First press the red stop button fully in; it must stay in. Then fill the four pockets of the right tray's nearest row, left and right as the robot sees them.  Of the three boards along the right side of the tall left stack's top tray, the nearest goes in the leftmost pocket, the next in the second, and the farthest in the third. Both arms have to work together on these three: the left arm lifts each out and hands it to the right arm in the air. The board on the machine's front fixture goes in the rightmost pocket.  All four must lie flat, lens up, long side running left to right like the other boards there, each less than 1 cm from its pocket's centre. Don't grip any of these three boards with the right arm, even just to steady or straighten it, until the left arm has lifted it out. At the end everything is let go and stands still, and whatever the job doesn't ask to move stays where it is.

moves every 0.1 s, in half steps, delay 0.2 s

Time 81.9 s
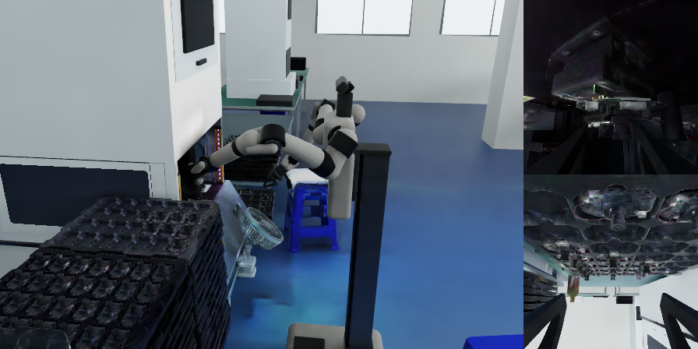C520 R507727823426567507492501400077e582622801 L424686684453571553426501433039e513611629

L497502494
L497500496
hold
hold
hold
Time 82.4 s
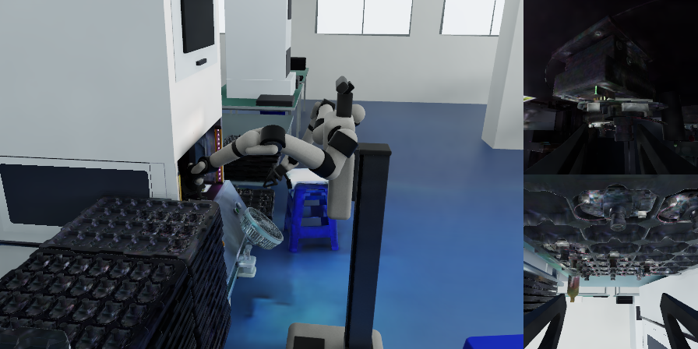C520 R507727823426567507492501400077e582622801 L423686683452571552426501432039e513611628

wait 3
L497500494
L495500491
L495500493
L497504494
R500498498500500500512 L502504498500500500461
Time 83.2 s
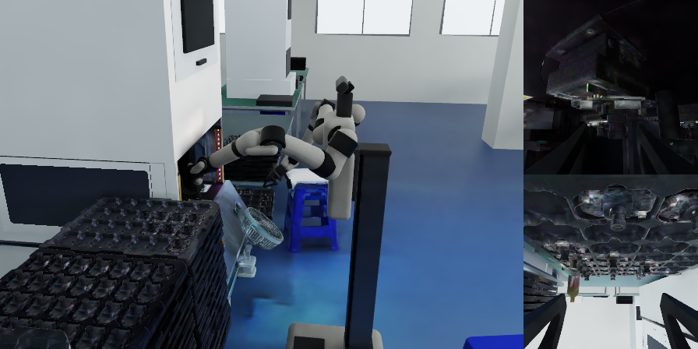C520 R507727823426567507492501400077e582622801 L422685682452570552427500432039e513612628

R500500500500500500512 L502502502500500500461
R498500498500500500508 L503502504500500500475
L500500502500500500488
L501500504500502500488
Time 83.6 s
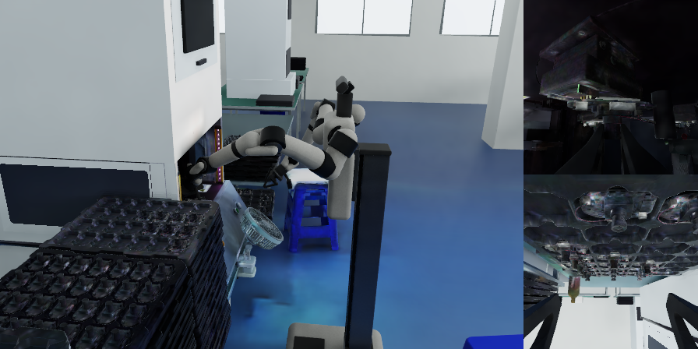C520 R508727823426567507492501400088e582621801 L422686681451570552427500432013e513612628

L503500504500502500488
hold
R492488471500492498500 L502492500
R484476446500484498500 L504484499
R478466434500480498500 L504478501
R483472464502486502500 L500480500
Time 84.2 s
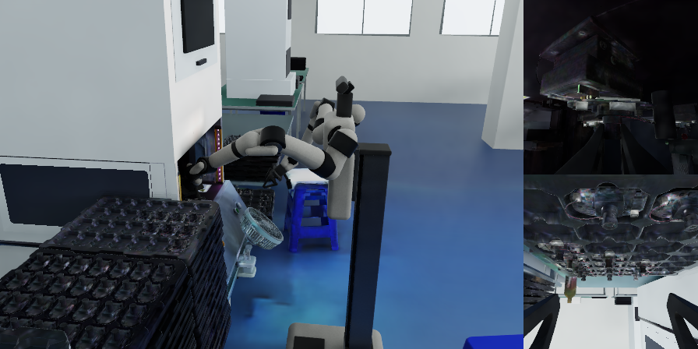C520 R506726817427568503496500400088e580619801 L422685682452570552427500432013e513611628

R484474462502488500500 L504482501
R488476447502484498500 L508480503
R480466430500480498500 L506474501
R484474462502486500500 L500476502e507496489
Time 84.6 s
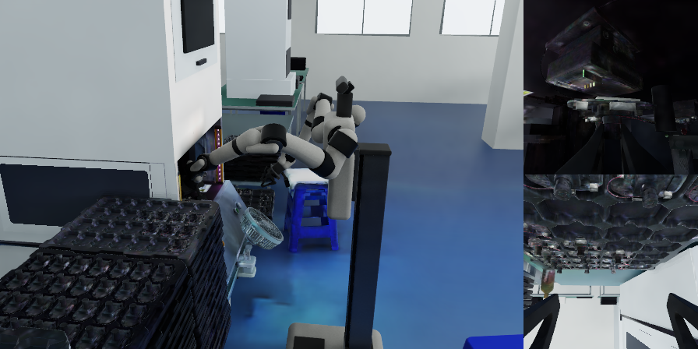C520 R503720807427568496506499400088e577613800 L423683681453571552427501432013e514609627

R489478463502488500500 L513482506498504502490e508496485
R488478447502484498500 L525486508498508500490
R482470432500480498500 L534488509496510499490
R484476460502486500500 L519484507498506502490
